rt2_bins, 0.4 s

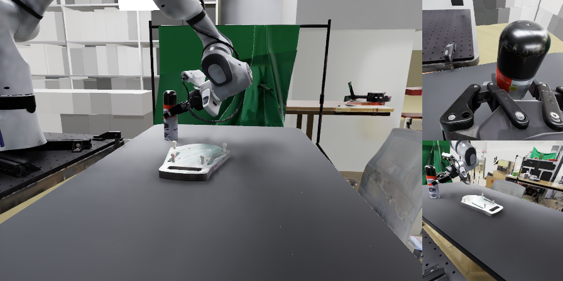R 326 367 96, -87 16 -46, 18 98 0, 53. Camera 689 -676 272, -19 95 -25, 98 19 0

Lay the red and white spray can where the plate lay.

0 135 133 174 129 120 130 219
